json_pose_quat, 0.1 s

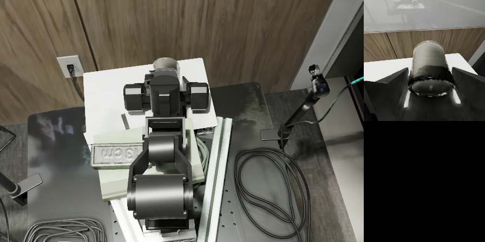R 323 -34 83, 89 -9 -44, -10 -99 0, 75. Camera -196 -1 904, 44 -6 -89, -13 -99 0
{"arm": {"position": [0.323, -0.034, 0.083], "rotation": [0.026, 0.848, -0.044, 0.528], "gripper": 0.075}}

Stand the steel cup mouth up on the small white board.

{"arm": {"position": [0.325, -0.034, 0.086], "rotation": [0.028, 0.845, -0.043, 0.533], "gripper": 0.071}}
